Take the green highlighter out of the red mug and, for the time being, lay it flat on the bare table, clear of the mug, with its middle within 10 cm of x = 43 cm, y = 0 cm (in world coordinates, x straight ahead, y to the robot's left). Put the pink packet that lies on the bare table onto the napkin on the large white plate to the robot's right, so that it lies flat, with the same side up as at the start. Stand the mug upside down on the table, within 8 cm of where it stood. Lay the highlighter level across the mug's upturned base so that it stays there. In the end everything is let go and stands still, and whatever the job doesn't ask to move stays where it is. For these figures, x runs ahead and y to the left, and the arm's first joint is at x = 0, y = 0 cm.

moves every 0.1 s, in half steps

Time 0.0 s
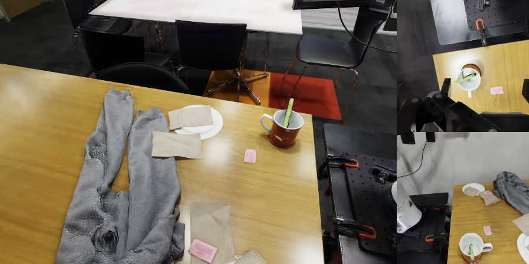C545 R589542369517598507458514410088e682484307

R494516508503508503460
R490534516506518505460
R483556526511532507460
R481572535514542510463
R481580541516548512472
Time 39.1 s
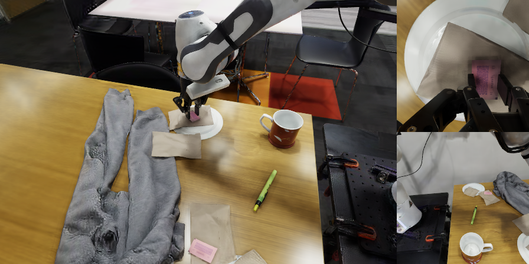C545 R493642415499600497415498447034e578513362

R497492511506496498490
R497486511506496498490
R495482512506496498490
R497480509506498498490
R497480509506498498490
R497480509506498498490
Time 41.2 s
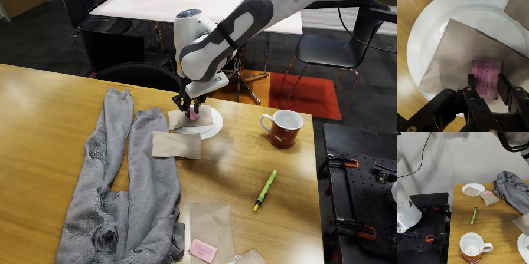C545 R493641416500600499416500446034e578513362

hold
hold
hold
R499502502500500500514
R499502502500500500512
R499502502500500500512
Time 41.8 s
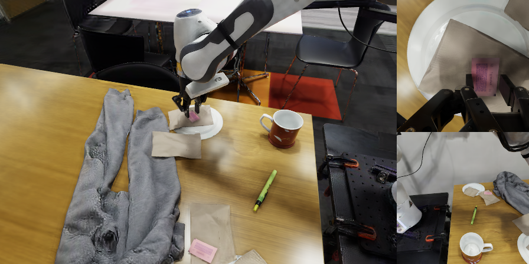C545 R493640416500600499416500446042e578513362

R499502502500500500507
hold
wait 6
R500478500497496497500
R500452500496492493500
R517424495488482483500
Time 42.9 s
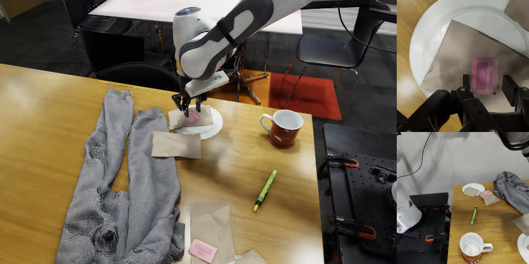C545 R494638416503600498416501445046e578512362

R533402492482472476500
R554400486477466473500
R571410485475464472500
R580428482474464470500
R585442478472464471500
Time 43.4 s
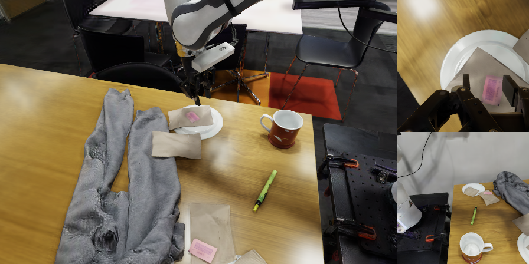C545 R505622413523597487428508431046e581508361

R558462484480474481500
R559468482480472481500
R567468480477470480500
R552474484483476484500
R558472484480474483500
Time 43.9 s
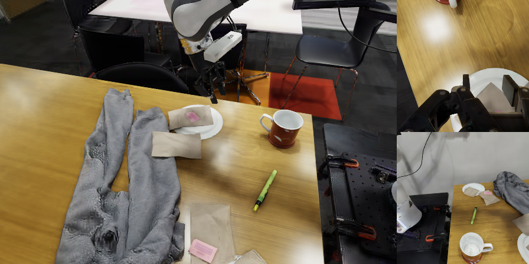C545 R517618409539590481440509420046e582506361

R568472482477472480500
R554476484480476483500
R560480484480474483500
R569482481478472482500
R558486484481476485500
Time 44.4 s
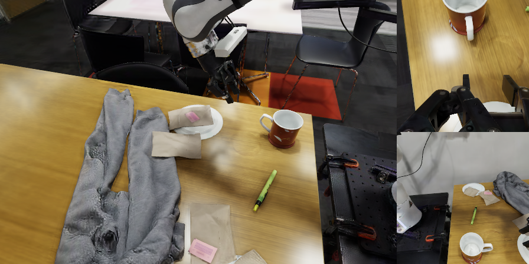C545 R529614406554582478453507412046e582506361

R561496481481478485500
R559502480481480487500
R559506480483480486500
R553508482484482488500
R538504486488486493500
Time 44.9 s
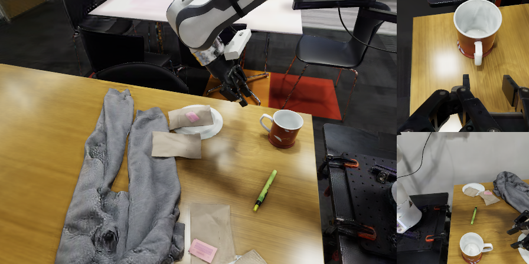C545 R539616404564574478463504407046e582506361

R529506487489488497500
R524506491491490499500
R522508491491490499500
R520508492491492499500
R519508492492492500500
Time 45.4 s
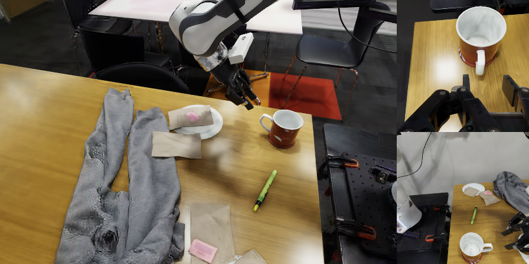C545 R543617402567571478466503406046e582506361

R519510492494492500500
R517510493494492500500
R513508494494494502500
R507506496495494504500
R501504498495494504500
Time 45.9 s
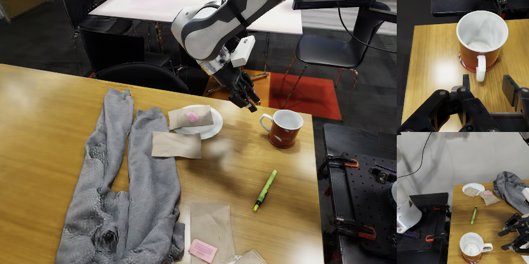C545 R545619401569569478467502406046e582506361

R500502500495494506500
R498502501495494506500
R500502500495496506500
R500502500497496505500
hold
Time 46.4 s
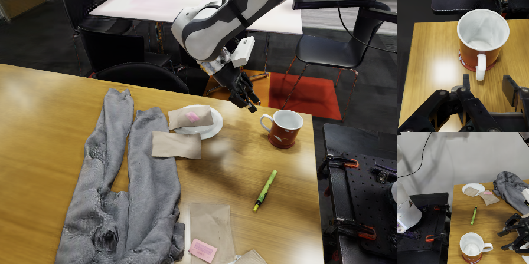C545 R545619401568570478469500405046e583506362

hold
R501496498
hold
hold
hold
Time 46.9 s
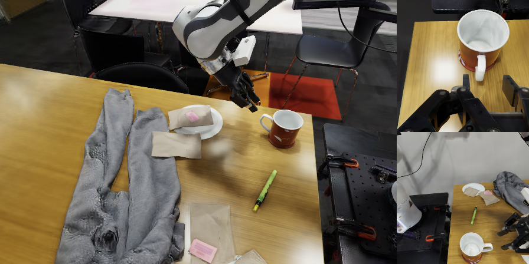C545 R545619401567571478470500405046e584505362

hold
hold
hold
R510520497498500501486
R519536494499500502486
R519536494499500502488
